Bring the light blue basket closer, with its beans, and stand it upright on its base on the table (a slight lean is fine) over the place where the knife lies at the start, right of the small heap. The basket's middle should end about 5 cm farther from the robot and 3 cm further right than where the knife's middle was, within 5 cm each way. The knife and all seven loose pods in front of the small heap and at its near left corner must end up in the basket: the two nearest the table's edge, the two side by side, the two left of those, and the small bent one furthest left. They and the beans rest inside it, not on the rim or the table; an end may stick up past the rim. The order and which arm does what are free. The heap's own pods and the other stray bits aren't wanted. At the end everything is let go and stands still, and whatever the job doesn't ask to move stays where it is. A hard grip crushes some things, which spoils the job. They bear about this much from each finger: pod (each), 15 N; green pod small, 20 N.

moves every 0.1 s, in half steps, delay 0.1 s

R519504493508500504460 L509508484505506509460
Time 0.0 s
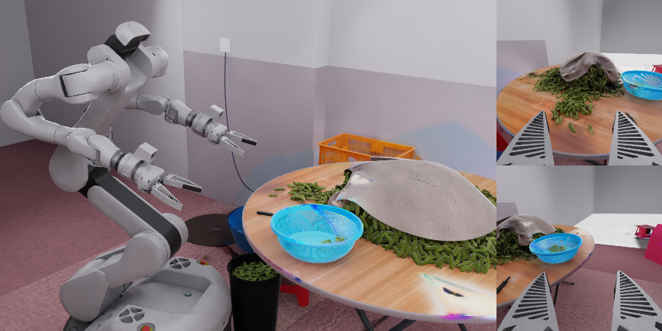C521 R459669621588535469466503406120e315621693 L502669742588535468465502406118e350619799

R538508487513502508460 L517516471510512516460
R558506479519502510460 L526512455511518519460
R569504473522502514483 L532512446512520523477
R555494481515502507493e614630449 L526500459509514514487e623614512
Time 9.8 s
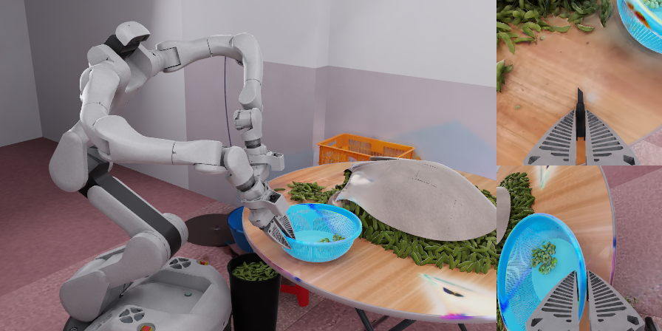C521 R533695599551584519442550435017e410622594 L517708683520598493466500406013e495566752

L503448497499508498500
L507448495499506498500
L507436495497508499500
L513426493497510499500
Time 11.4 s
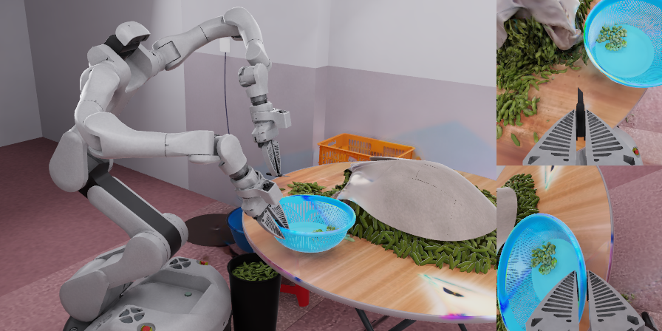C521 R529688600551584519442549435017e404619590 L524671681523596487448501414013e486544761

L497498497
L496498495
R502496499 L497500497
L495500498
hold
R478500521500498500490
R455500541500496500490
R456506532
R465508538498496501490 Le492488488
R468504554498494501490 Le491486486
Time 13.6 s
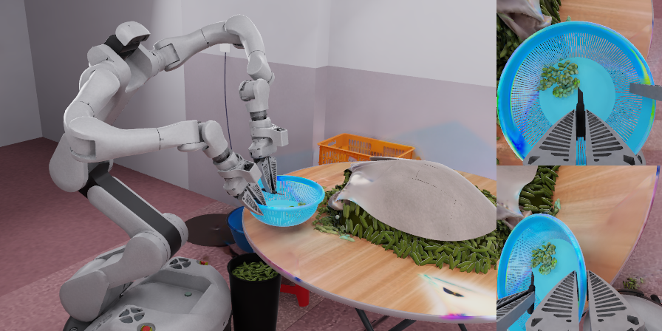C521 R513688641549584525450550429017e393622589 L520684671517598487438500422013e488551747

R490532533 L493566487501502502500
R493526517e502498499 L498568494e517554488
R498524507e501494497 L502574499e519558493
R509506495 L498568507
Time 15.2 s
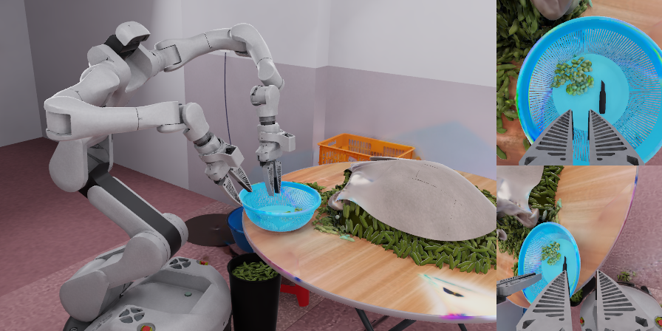C521 R499672636548584526452550428050e380607584 L523690686510599487442495419027e493558760

R468500488 L511468538499498504500
R464518496503500508500 L507474532
R471520497502500506500 L506482523499498503500
R475526502502500506500 L504486518
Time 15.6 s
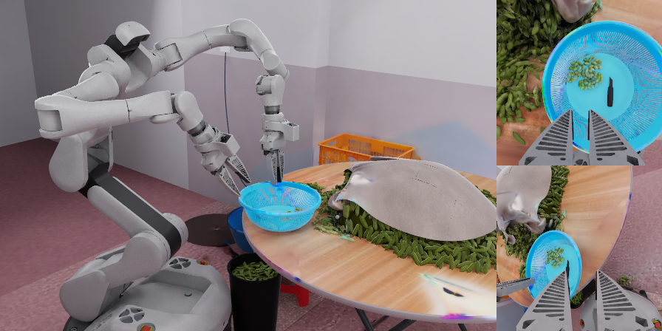C521 R497665632550583525453550428050e376606585 L526684694508599487443494418027e491554766

R484520503 L500488517501498504500
R491510503 L501490515
R496502501 L505490513
L503492514
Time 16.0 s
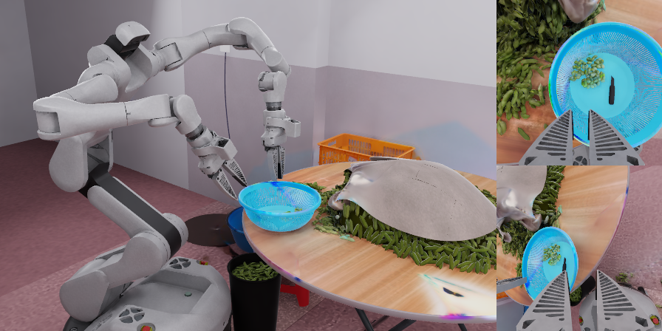C521 R495668632549584525452550428050e375607585 L526681696506599487444493417027e491553768

L503492514
L500494513499498503500
Re505516502 L500494513
Re506520504 L499496509
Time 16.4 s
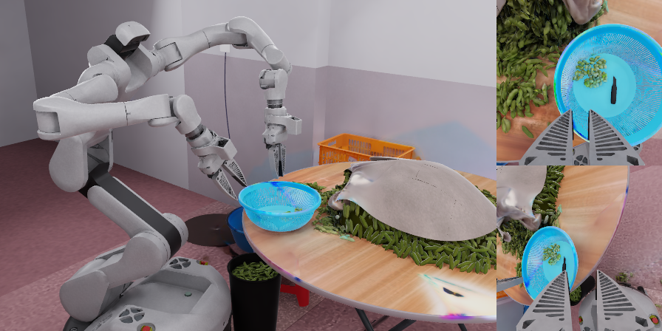C521 R495667632549584525452550428050e375608585 L527680698506599487445492417027e490553770

R493512505
hold
hold
hold
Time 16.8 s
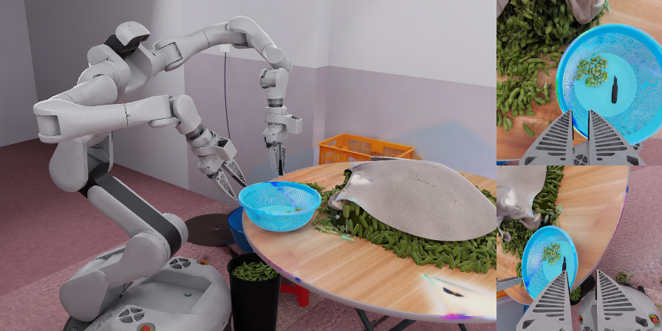C521 R494668633548584526452550428050e375609586 L527679699506599487445492417027e490552771

hold
hold
hold
hold
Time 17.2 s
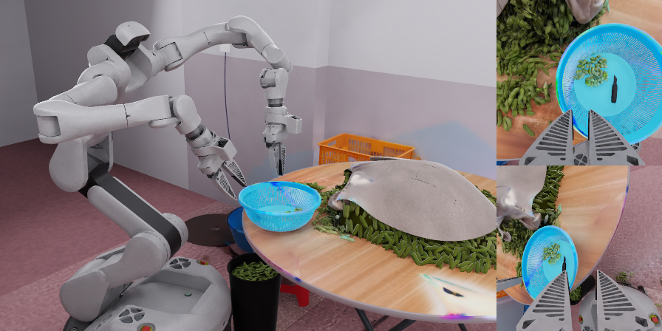C521 R494668633548584526452550428050e375610586 L527679699505599487445492417027e490552771

L508502529503496501500
L516504558505492502500
L517502547503492501500
L517506547503492501500
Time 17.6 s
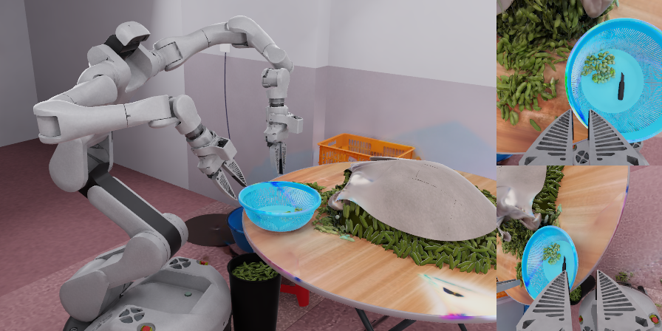C521 R494668633548584526452550428050e375610586 L528680705504599489448493415027e490553773

L520512563504490501500
L524516574506490500500
L520510550504494499500
L521514548504492499500
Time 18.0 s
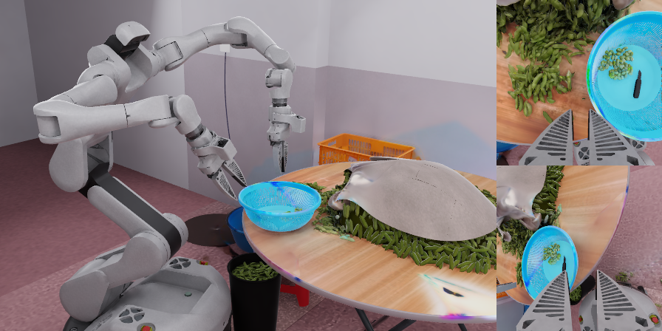C521 R494668633548584526452550428050e375610586 L530683716503600491453494412027e489554778

L524522562504490501500
L525528572505490502500
L514520546504494501500
L512522547504494501500
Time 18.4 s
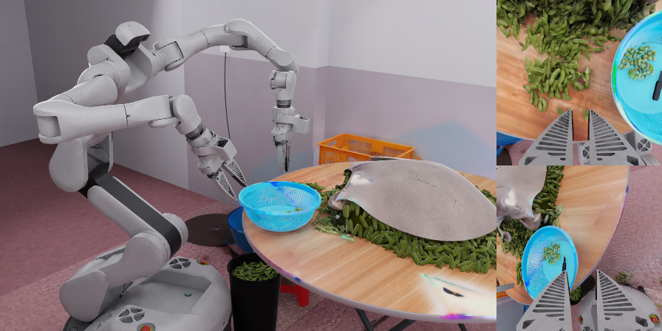C521 R494668633548584526452550428050e375610586 L534686727502600494458495409027e489556782

L519528559504492501500
L521534571505488502500
L513522548504492501500
L512524547504494501500
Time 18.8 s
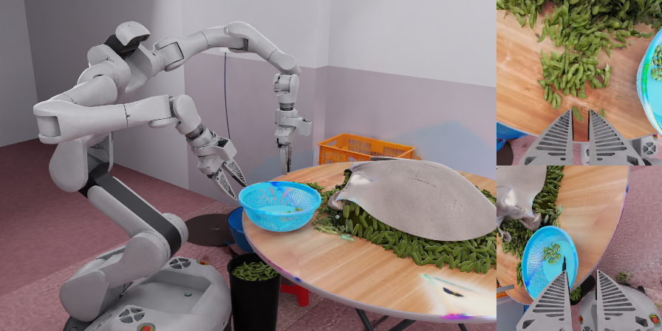C521 R494668633548584526452550428050e375610586 L536691737501600496463497407027e489559785

L516530552504492501500
L515532554504492501500
L512526545504494501500
L508518533503496501500
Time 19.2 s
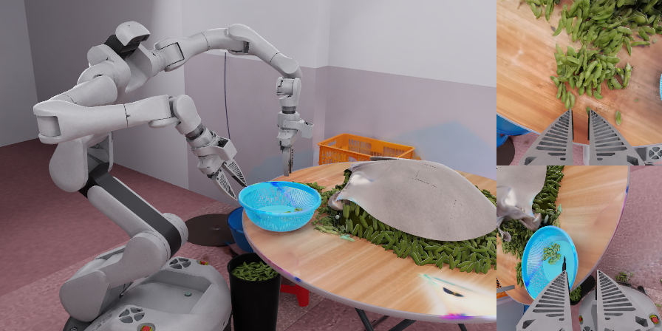C521 R494668633548584526452550428050e375610586 L539696745501600499468499405027e490562786

L505520521
L504522518
L505522513502498499500
L506518511
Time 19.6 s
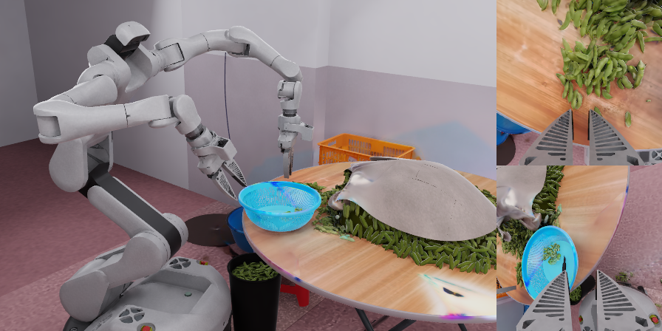C521 R494668633548584526452550428050e375610586 L539699749500600499469499405027e490564786

L507516508
L507514508
L507514508
L509512507
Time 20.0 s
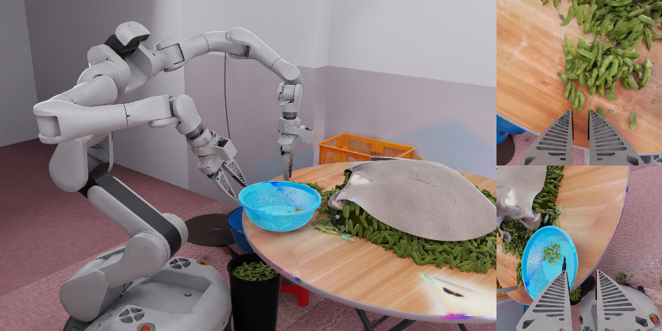C521 R494668632548584526452550428050e375610586 L539702750500600500470500405027e491565786

L509512507
L506508506
L506504504
L507502502
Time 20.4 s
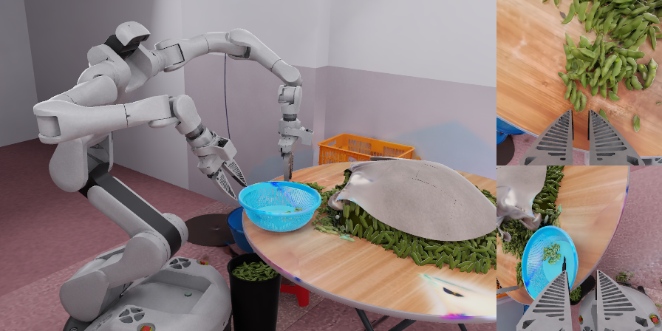C521 R494668632548584526452550428050e375610586 L539704751500600500470500405027e491566786

L508500504
L506500504
L505500502
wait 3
L500510500
L498518501
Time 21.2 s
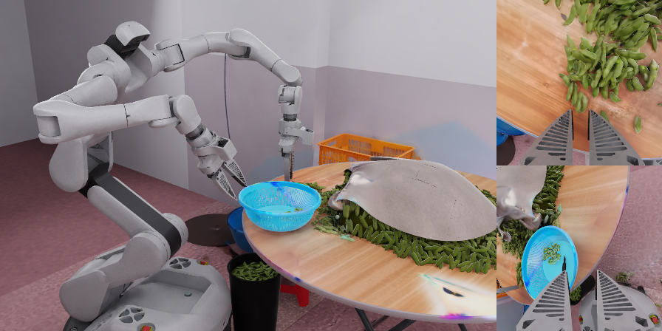C521 R494668632548584526452550428050e375610586 L540704751500600500470500405027e491566786

L497520499
L497516499
L497512499
L497512499
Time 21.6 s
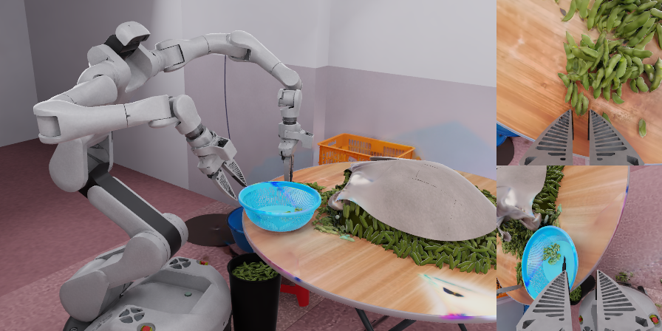C521 R494668632548584526452550428050e375610586 L540707751500600500470500405027e491568786

L497512499
L497512499
L499508498
L499504498
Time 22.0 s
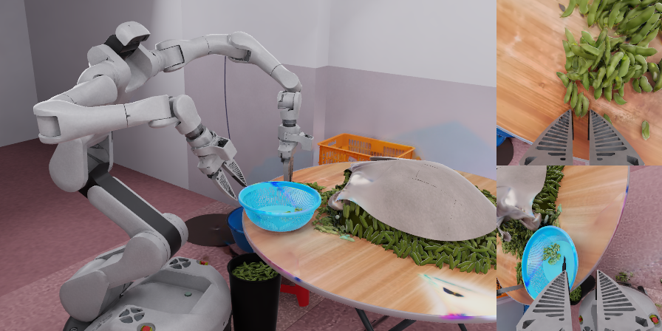C521 R494668632548584526452550428050e375610586 L539710751500600500470500405027e492569786

hold
hold
hold
L499500498501498502491
L499500498501498502491
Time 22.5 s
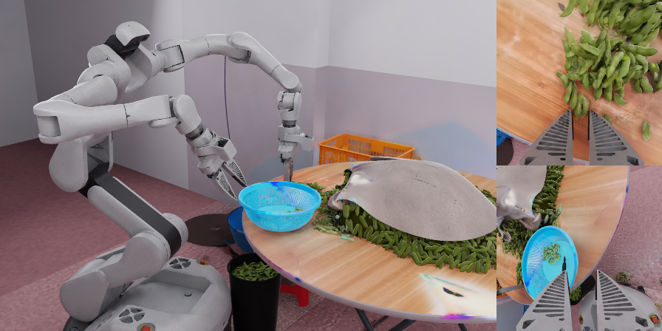C521 R494668632548584526452550428050e375610586 L540710751501600500470500405025e492569785

hold
hold
hold
hold
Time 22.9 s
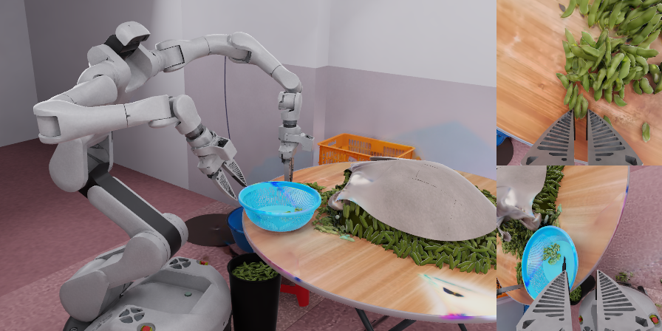C521 R494668632548584526452550428050e375610586 L540710751500600500470500404021e492569785

hold
hold
L492476503499504498500
L485454505497508497500
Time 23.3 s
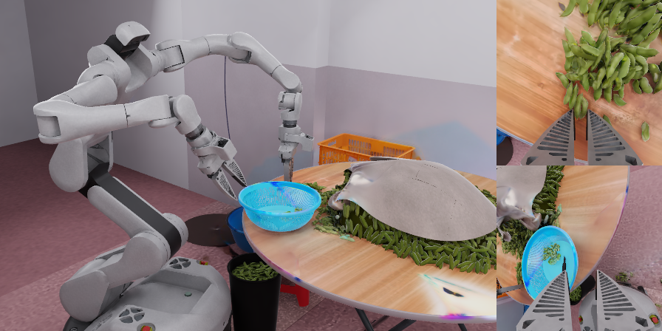C521 R494668632548584526452550428050e375610586 L539709751500600500470500405021e492569785

L479432476494512496500
L477422447494516496500
L469424420492516496500
L469428411494516496500
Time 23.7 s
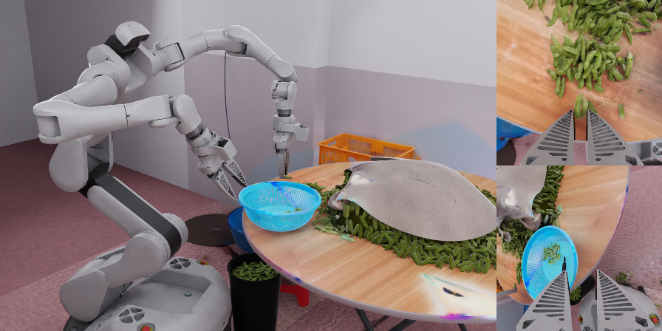C521 R494668632548584526452550428050e375610586 L533697744501600497462498408021e488562790

L469432407494518494500
L469432407494518494500e494470489
L473444423494514496500e495474487
L477458440495510498500
